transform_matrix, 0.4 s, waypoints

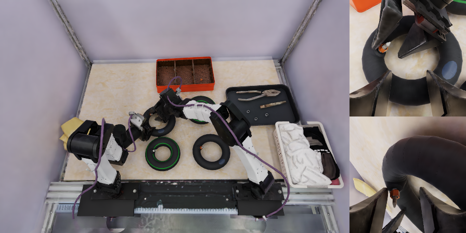R 373 156 38, 39 56 -73, -44 -58 -68, 46. L 305 173 53, 76 -61 -22, -63 -78 -1, 50. Camera -160 10 979, 48 4 -88, 1 -100 -4
right matrix: 0.807 -0.441 0.393 0.373 -0.590 -0.581 0.560 0.156 -0.018 -0.684 -0.729 0.038; gripper: 0.046
left matrix: 0.163 -0.631 0.759 0.305 -0.144 -0.776 -0.614 0.173 0.976 -0.009 -0.218 0.053; gripper: 0.050

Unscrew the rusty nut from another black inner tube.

right matrix: 0.797 -0.431 0.423 0.378 -0.604 -0.562 0.565 0.163 -0.006 -0.706 -0.708 0.045
left matrix: 0.278 -0.637 0.719 0.289 -0.163 -0.769 -0.618 0.174 0.947 0.055 -0.318 0.028
